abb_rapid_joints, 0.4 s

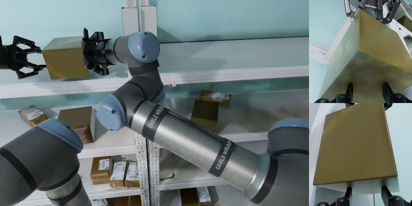R joints -27 -98 -70 -31 76 -73, 500 253 446, 63 71 -30, 36 8 93, 48. L joints -28 -95 -45 -179 27 204, 477 399 444, 62 -73 -30, -54 -12 -83, 47. Camera -181 -5 696, 83 4 -55, 3 -100 -2
T_ROB_R: MoveAbsJ [-26.7,-97.5,-70.1,-30.6,75.5,-73.3], vmax, fine, tool0;
T_ROB_R: g_MoveTo 47.9;
T_ROB_L: MoveAbsJ [-28.4,-95.5,-45.2,-179.5,27.3,203.8], vmax, fine, tool0;
T_ROB_L: g_MoveTo 47.1;

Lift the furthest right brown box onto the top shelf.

T_ROB_R: MoveAbsJ [-28.1,-103.0,-64.2,-31.0,77.2,-73.8], vmax, fine, tool0;
T_ROB_R: g_MoveTo 47.5;
T_ROB_L: MoveAbsJ [-30.2,-100.5,-40.1,-177.6,26.3,201.5], vmax, fine, tool0;
T_ROB_L: g_MoveTo 46.3;
